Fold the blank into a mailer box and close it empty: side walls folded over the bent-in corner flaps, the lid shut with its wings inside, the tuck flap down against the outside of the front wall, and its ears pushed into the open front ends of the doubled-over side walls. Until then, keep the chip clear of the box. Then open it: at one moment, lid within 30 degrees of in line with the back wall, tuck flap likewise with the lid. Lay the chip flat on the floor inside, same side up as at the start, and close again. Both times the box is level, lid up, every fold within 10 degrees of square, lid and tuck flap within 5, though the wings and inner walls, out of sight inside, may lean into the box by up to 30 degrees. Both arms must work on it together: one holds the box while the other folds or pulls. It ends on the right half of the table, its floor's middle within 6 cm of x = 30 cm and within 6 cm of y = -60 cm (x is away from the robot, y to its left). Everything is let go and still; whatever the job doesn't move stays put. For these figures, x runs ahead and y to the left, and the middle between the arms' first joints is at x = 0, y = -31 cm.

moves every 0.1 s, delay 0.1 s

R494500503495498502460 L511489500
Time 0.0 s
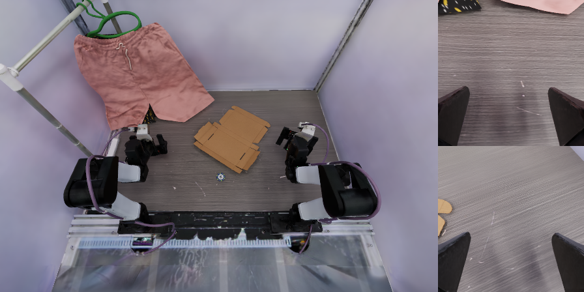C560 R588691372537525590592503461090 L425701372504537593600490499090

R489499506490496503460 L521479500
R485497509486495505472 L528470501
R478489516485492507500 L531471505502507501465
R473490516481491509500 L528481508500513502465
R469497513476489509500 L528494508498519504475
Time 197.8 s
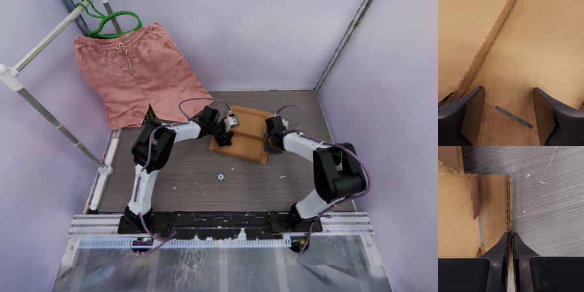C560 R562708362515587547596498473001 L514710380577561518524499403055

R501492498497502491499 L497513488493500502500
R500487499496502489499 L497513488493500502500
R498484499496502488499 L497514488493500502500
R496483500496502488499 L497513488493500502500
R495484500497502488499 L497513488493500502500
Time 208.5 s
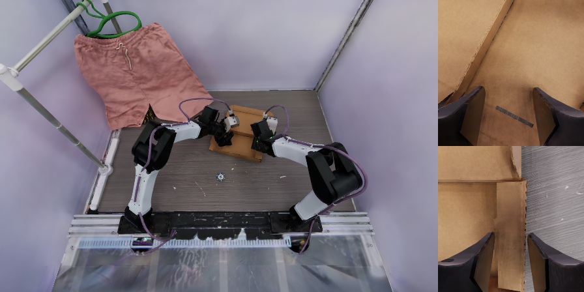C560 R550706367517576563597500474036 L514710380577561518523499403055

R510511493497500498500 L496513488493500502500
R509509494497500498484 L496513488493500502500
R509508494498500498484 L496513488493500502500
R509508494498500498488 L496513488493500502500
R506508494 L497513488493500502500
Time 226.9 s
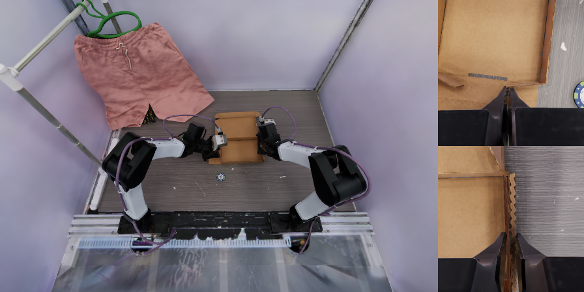C560 R551708366500578563600498502008 L500708354577562513517499402000

L476473510
L477462518500502497500
L480455522503502495500
L490463514503503495500
L496475505502502495500
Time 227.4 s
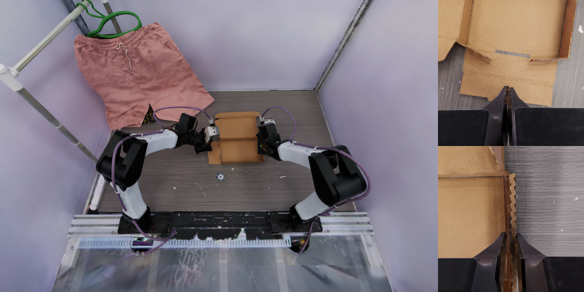C560 R551708366500578563600498502008 L490701364576563516521499402000

L501485496501503496500
L503487494501503496500
L504487495501503496500
L504486495501503496500
L504486495501503496500
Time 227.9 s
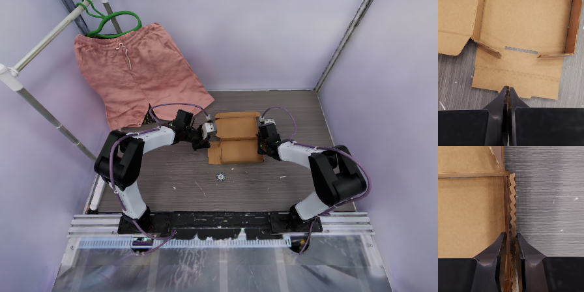C560 R551708366500578563600498502008 L489700364576563515521498402000

L504487497502502496500
L503489498502502497500
L502495499
hold
L500503500
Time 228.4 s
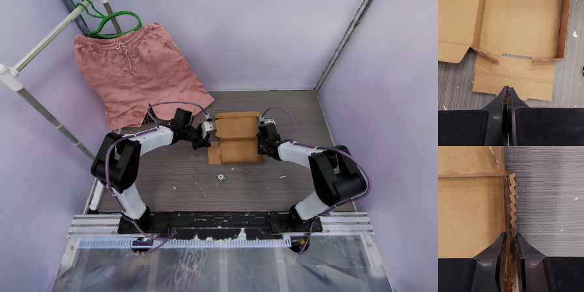C560 R551708366500578563600498502008 L490696363579559514518499402000

L499504500
L499504500
L499504500
L499504500
L499503500
L499503500
L500503500
L500503499
L500503500
L499503500
L499503500
L499503500
L500503499
L500503500
L500503500
L502506499500501500540
L505509499501504500540
L507512498501505500540
L510513497501507499528
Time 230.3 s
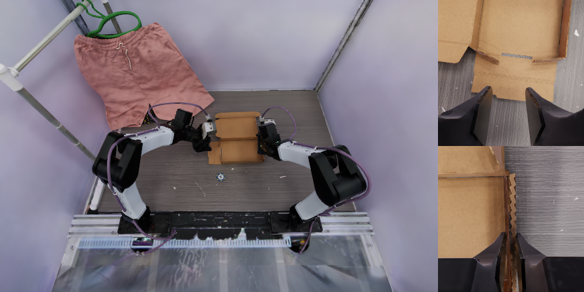C560 R551709366500578563600498502008 L490699363579560513517499401042

L512511497501508499524
L514508496501509498514
L515506497502509497500
L516503500502508497500
L518499503503506496500
